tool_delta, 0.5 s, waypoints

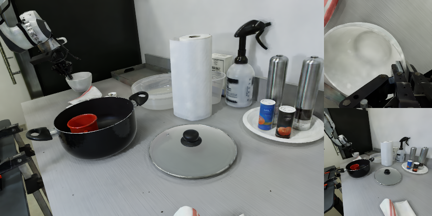R -524 299 1087, 23 96 15, -95 18 26, 7. Camera 384, -4 43 90, 100 10 0

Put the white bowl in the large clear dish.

R501487451501503498493
